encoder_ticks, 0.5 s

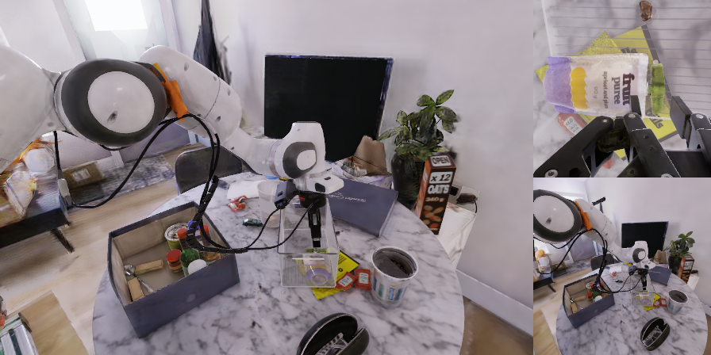R joints 0 57 -11 -75 -3 127 50, 699 -142 60, -13 -18 -98, 81 55 -21, 34. Camera 179 -436 601, 65 59 -48, 64 -76 -7
2045,2698,1925,1198,2014,3490,2619,34

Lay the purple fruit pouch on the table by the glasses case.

2044,2711,1926,1216,2016,3481,2625,33
